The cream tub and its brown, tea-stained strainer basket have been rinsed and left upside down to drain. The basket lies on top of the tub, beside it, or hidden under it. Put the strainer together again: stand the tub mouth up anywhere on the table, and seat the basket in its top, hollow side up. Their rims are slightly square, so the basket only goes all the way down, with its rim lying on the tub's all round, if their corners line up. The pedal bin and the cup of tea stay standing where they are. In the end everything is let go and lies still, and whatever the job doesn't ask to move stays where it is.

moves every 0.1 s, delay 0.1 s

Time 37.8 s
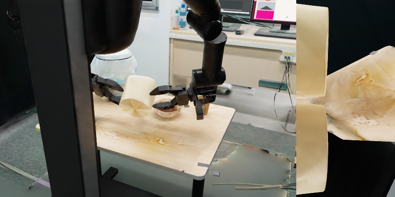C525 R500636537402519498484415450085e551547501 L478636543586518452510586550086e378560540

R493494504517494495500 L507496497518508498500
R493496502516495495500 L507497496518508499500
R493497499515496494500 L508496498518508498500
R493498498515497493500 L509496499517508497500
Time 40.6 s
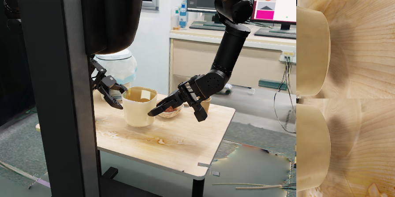C525 R503648535428560535456500410083e570532492 L480648545572560465543501590085e372553547

R491493503501500503500 L508492496
R491492503501500503500 L508492496
R491492503501500503500 L508492496
R491492503501500503500 L508492496
R491493503501500503500 L508492496
R491493503501500503500 L508492496
R491492503501500503500 L508492496
R491492503501500503500 L508492497
R491492503501500503500 L508492497
R491492503501500503500 L508492496
R491498503 L508498496
R491504503 L508504496498501498500
R491508503499500503500 L508509496497501498500
R491508503 L508509497498500498500
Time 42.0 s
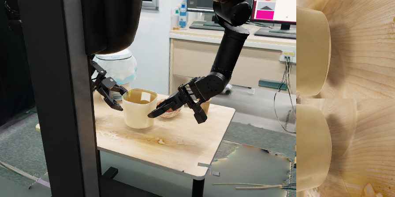C525 R503651534428560535456499410083e569534492 L480651545572559464544502590084e374554547

R490508504500500503500 L508509497498500498500e515505506
R490507504 L508507496498500498500e515503508
R490503504500500503500 L508504497
R491501503 L508501497498501498500
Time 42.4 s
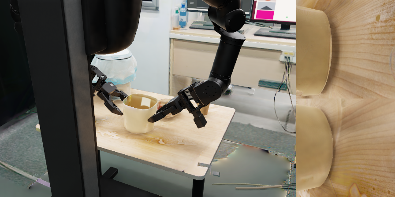C525 R503656535427560534456497410082e565539491 L479657545572559463543504590084e378556548

R493501502 L508500497498501497500
R495503501 L508499497499501497500
R497501499500500501514 L505498497499500498514
R498500499500500501505 L502498499e503498506
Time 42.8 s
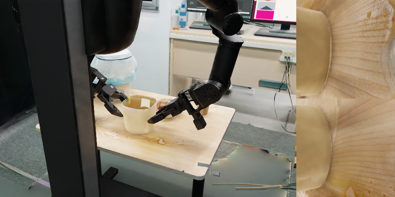C525 R502657535427559534456497410083e564542491 L479658545572558462544504590084e381557549

R502498497500500501508 L498497501500500498507e500495508
R507497496500500501505 L491498504
R512497494 L485499506
R513498493 L485498507
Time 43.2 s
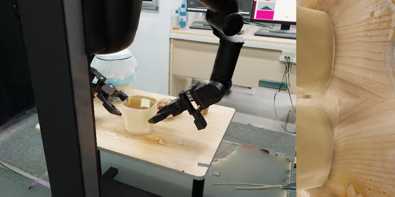C525 R504656534426558533457497410091e564542490 L479657546574556462544503590092e381556550

R512499493 L488498505
R509498493 L490498505
R509497494 L491497504
R509496494 L490496505
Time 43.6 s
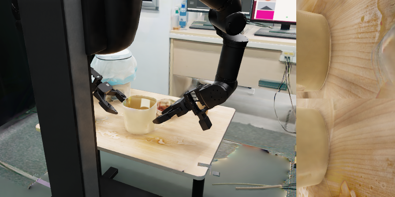C525 R508656532426558533457496410092e565541488 L474656548574556462544503590092e378555551

R508496497 L491496504
R508494496 L491494504
R510492495 L489492505e492490507
R509492496 L490493505e493491507
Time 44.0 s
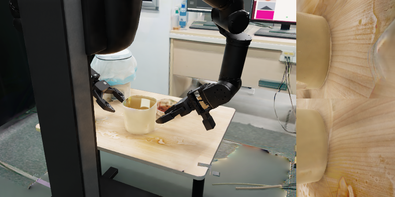C525 R511654530426558533457496410092e567539487 L471654550574556462544504590092e376553552

R507490497 L490493504
R506487497 L492489502
R507489498 L493490503
R504495499 L496495502
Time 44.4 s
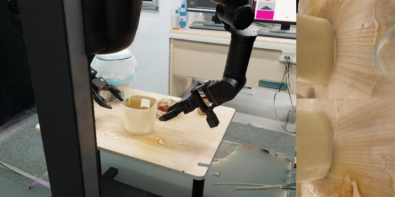C525 R514650528426558533457496410092e570536486 L468651551574556462544504590092e373549554

R502499500e503499494 L499498501
hold
hold
hold
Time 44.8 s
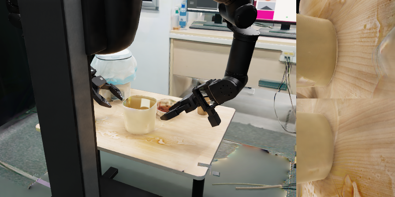C525 R515650529426558533457497410092e572535484 L467650551574556462544504590092e371548554

hold
hold
hold
R504499504495507503500
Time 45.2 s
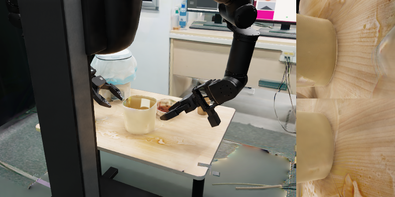C525 R515650528426558533457496410092e572535484 L467650551574556462544504590092e371548554

R507499508490513505500
R509500508489515506495
R508499509489514506495
R509500510489515506494
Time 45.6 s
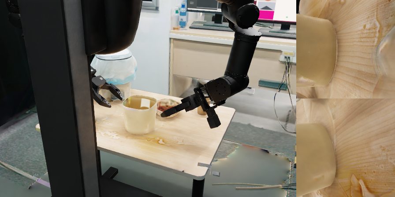C525 R518650531428558538442482420090e573534482 L467650551574556462544504590092e371548554

R508499510489515506500
R509498511490515506495
R509498511490514506500
R509498511489514506495
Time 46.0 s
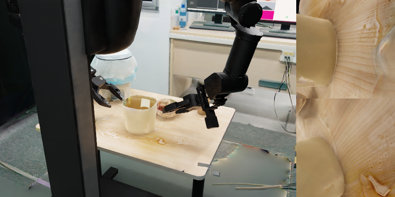C525 R522650534432559544429464439084e574532480 L467650551574556462544504590092e371548554

R509498512489515506500
R509497513490515506495
R509497512490515506500
R509498512490515506495
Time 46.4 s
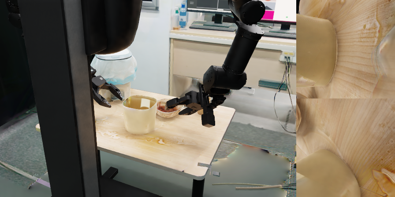C525 R525650538437561548422450463079e576530479 L467650551574556462544504590092e371548554

R509498512490514506500
R509498512490514506495
R510497512490515506500
R510497512489515505495e503496495
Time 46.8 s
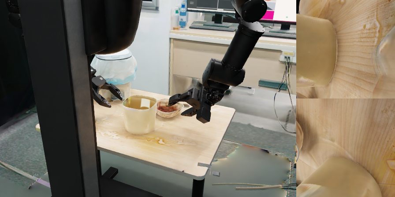C525 R529650542442564551422439488074e577528479 L467650551574556462544504590092e371548554

R510498512490514505500
R506497511495509504500
R505499506495508503500
R507501506492510503500
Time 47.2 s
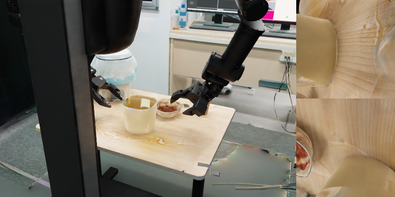C525 R532650545447567552426434509071e578527478 L467650551574556462544504590092e371548554

R507499507493509503500
R506498509495508503494
R506499507495509503494
R507499507494508503495
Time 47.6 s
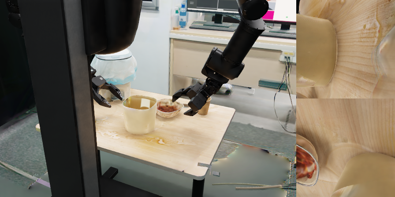C525 R534650547451569552431432525068e578526478 L467650551574556462544504590092e371548554

R506499506495507503500
R507499507496506502500
R504500506496506502500
R504499506496505501500
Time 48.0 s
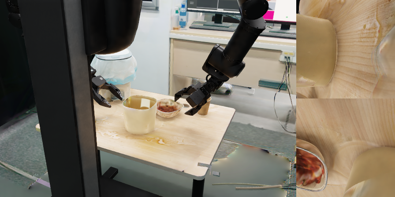C525 R536650549453571552437432537065e578525479 L467650551574556462544504590092e371548554

R504499506496505502500
R504499506497506502500
R504499505498504501500
R503499504497504501495
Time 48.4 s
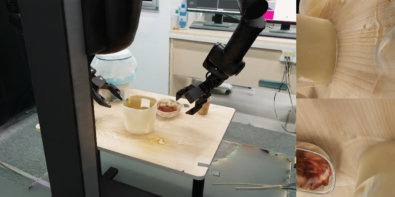C525 R538650550455573552442432545065e578525479 L467650551574556462544504590092e371548554

R504500504496505502495
R505499506496505502500
R505499506496505502500
R504499507497506502500
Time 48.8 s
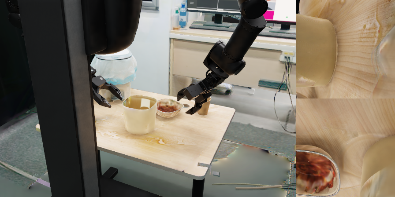C525 R539650551456575550448434553061e578525480 L467650551574556462544504590092e371548554

R504499506498504501500
R502500503
hold
hold
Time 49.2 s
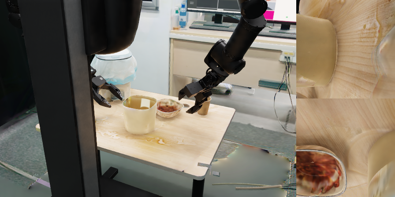C525 R540650552457575550451434557060e578525480 L467650551574556462544504590092e371548554

hold
hold
R498503505500500500479
R496508508500500500479
R494510510500500500483
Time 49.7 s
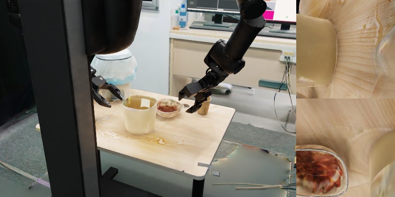C525 R540651554458575550451434557051e577526481 L467650551574556462544504590092e371548554

R494511508500500500494
R494510509
R495509507
R495509507500500500492
